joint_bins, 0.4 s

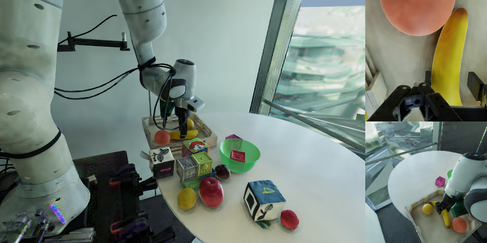R joints 5 20 18 -139 3 164 34, 465 232 36, 4 15 -99, 24 96 16, 53. Camera 189 -449 493, 33 82 -47, 93 -36 4

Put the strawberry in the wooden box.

111 99 140 120 144 106 113 153
